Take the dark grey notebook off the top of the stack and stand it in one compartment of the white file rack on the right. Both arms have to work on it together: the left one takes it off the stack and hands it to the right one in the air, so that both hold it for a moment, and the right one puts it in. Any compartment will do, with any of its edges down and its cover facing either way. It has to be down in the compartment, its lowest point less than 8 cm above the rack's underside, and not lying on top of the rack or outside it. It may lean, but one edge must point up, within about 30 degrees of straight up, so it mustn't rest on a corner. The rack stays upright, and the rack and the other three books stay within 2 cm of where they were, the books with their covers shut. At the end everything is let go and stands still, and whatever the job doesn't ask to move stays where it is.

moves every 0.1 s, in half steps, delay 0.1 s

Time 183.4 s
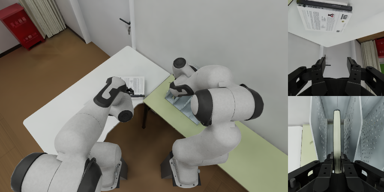C560 R578741417527592528571501429011e573616306 L472716386484556581402500480045e450618251

R501506507
hold
hold
R497502496
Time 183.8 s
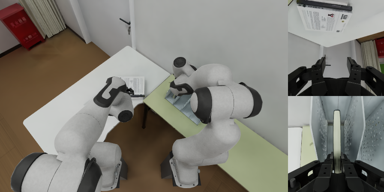C560 R578741418527592528571501429011e573616308 L472716386484556581402500480045e450618251

R497500496
R497500496
R497500496
R497500496
R497500496
R497500496
R497500496
R499500497
R500500496
R500500496
R500500496
R500500496
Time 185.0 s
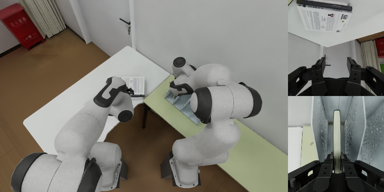C560 R577741418527592528571501430011e573616308 L472716386484556581402500480045e450618251

R502500496
R502500496
R502500496499502502532
R502500496499502502532
R502500496499502502530
R502500496499502502521
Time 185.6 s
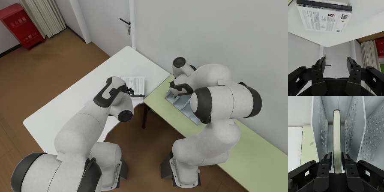C560 R577742418527592528571501429029e573616308 L472716386484556581402500480045e450618251

R502500496500500500513
R501500498500500500505
hold
hold
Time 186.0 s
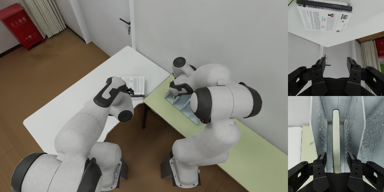C560 R578742417527592527570501429042e573616307 L472716386484556581402500480045e450618251

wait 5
R495478493
R489456487
R480424478
R471400469
R466382462
R464376457
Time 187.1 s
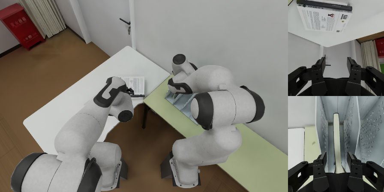C560 R575733416527592527569501427042e572614301 L472716386484556581402500480045e450618251

R476410463498494499500
R487446473498494499500
R496482482498494499500
R501502489496496500500
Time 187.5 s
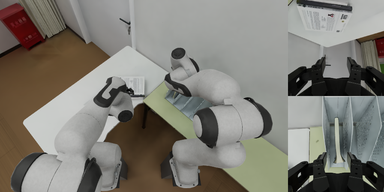C560 R571719412527592528569502428042e571613288 L472716386484556581402500480045e450618251

R498508495496496500500
R499504497
hold
hold
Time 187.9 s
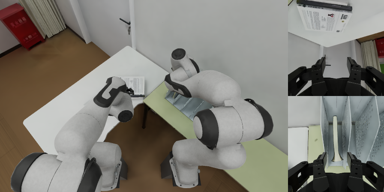C560 R571720411527592527570501428042e571612287 L472716386484556581402500480045e450618251

hold
hold
hold
hold
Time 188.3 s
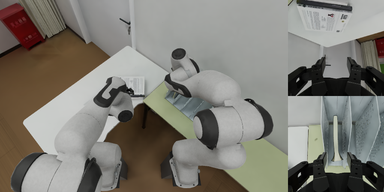C560 R571720411527592527570500429042e571612287 L472716386484556581402500480045e450618251

hold
hold
hold
hold
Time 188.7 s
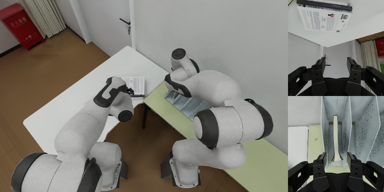C560 R571720411527592527570500429042e571612287 L472716386484556581402500480045e450618251

hold
hold
hold
hold
